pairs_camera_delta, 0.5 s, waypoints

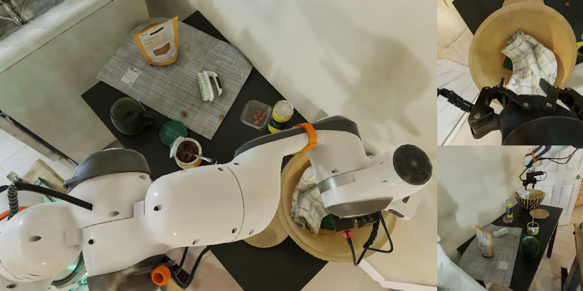R 320 132 914, 2 30 95, -20 -93 30, 89. Camera 1104, 0 -30 -95

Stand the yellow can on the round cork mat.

position x=-6 y=-29 z=-98 rotation rx=-0.3 ry=-1.1 rz=+0.1 grip=-1
